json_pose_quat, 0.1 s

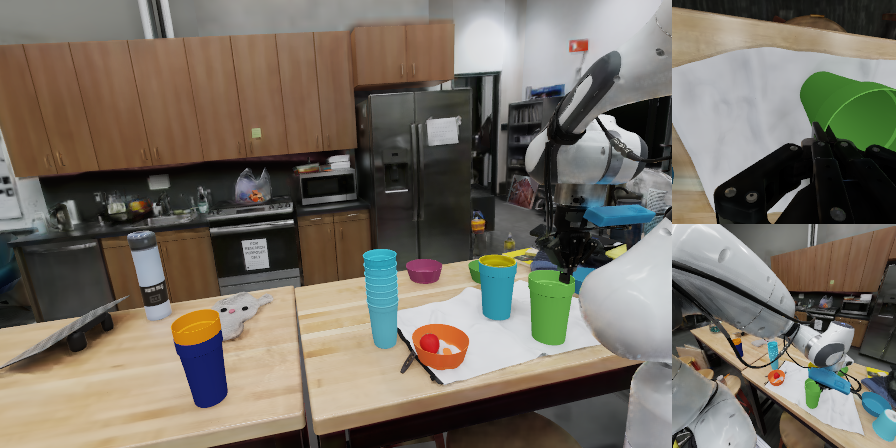R 342 -206 142, 0 9 -100, 0 100 9, 3. Camera -215 454 491, 94 -24 -24, -27 -96 -9
{"arm": {"position": [0.342, -0.206, 0.142], "rotation": [0.001, 0.002, -0.999, -0.045], "gripper": 0.003}}

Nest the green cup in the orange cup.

{"arm": {"position": [0.341, -0.205, 0.148], "rotation": [0.001, 0.002, -0.999, -0.046], "gripper": 0.000}}
